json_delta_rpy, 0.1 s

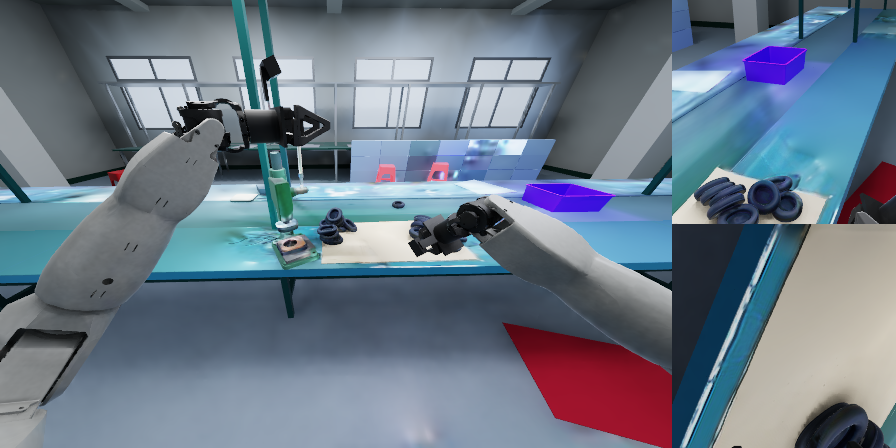R 630 -214 169, 59 14 -79, 68 44 59, 35. L 601 96 497, 43 -90 1, -90 -43 -2, 58. Base. Camera 147 59 506, 88 1 -48, 0 -100 0

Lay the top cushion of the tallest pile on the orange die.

{"right": {"position": {"x": 0.4, "y": 4.2, "z": -6.7}, "rotation": {"roll": -0.3, "pitch": 0.5, "yaw": 0.5}}, "left": {"position": {"x": 1.2, "y": -5.9, "z": -14.3}, "rotation": {"roll": 0.9, "pitch": 1.6, "yaw": -0.7}, "grip": 0.64}}
